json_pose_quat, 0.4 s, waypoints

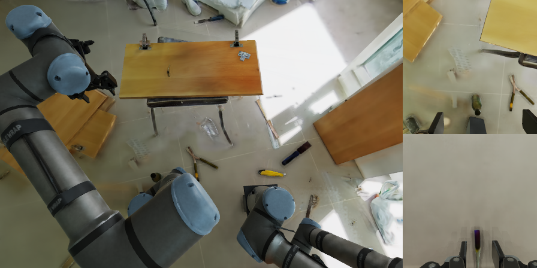R -289 -400 41, 1 0 -100, -99 -12 -1, 32. L 384 362 637, 0 0 -100, 26 -97 0, 87. Camera 11 21 1250, 33 0 -94, -5 -100 -2
{"right": {"position": [-0.289, -0.400, 0.041], "rotation": [0.003, -0.750, 0.662, -0.002], "gripper": 0.032}, "left": {"position": [0.384, 0.362, 0.637], "rotation": [0.001, 0.992, 0.129, 0.001], "gripper": 0.087}}

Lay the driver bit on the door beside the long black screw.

{"right": {"position": [-0.289, -0.400, 0.015], "rotation": [0.003, -0.748, 0.663, -0.003]}, "left": {"gripper": 0.088}}
